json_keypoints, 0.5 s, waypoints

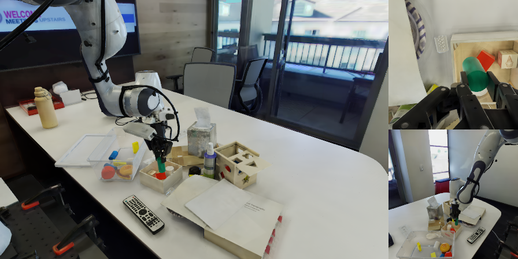R 571 19 137, 4 -6 -100, -4 100 -6, 29. Camera 41 -599 649, 69 58 -43, 64 -77 -1
{"arm": {"points": [566.8, 26.0, 256.7, 572.3, -5.7, 138.5, 570.4, 43.0, 135.5]}}

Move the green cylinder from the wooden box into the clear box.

{"arm": {"points": [578.1, 109.0, 326.9, 578.6, 93.1, 207.5, 579.9, 113.1, 206.5]}}
